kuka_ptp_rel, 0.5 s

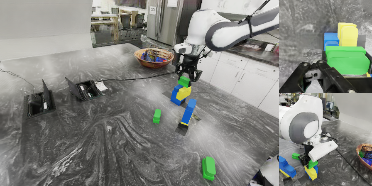R joints 76 -22 -82 -124 -25 118 -68, 516 -102 123, 0 -1 -100, -96 28 0, 63. Camera 385 574 497, 43 -69 -58, -83 -55 4

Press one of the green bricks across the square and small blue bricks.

PTP_REL {A1 0.12, A2 -0.11, A3 -0.06, A4 0.09, A5 -0.08, A6 -0.10, A7 0.08}
GRIP(22.6)
